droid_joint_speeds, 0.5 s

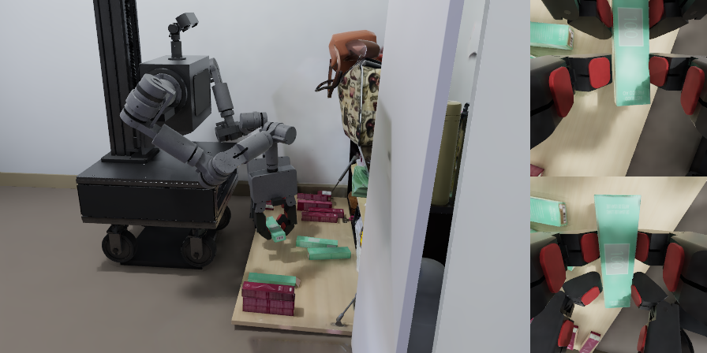R joints 144 -98 34 62 -139 94 122, 391 -99 112, 5 12 -99, -92 -37 -9, 25. L joints -108 -105 156 -90 -11 88 0, 378 -39 117, 13 -36 -92, -96 -29 -3, 18. Camera 516 -1777 973, -10 93 -34, 99 10 0

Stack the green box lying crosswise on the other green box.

[0.01, 0.10, 0.04, 0.04, 0.04, 0.01, -0.08, 0.86, 0.05, 0.10, 0.04, -0.31, 0.00, 0.22, -0.07, 0.00]
